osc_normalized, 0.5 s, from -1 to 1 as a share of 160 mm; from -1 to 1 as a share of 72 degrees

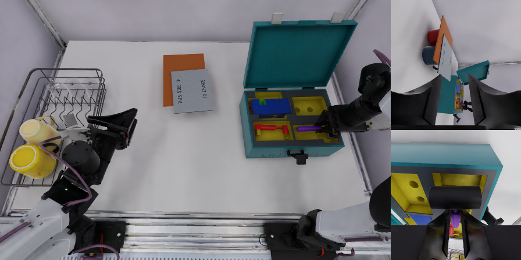R 298 -377 113, 13 -7 -99, -99 -2 -13, 16. L 294 178 186, 98 -17 -12, 8 -23 97, 45. Camera -1 0 728, 43 0 -90, 1 -100 0

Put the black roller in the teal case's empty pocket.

[-0.009, 0.004, -0.128, 0.021, 0.054, -0.001, 1.00, 0.000, 0.000, 0.000, 0.000, 0.000, 0.000, -0.02]
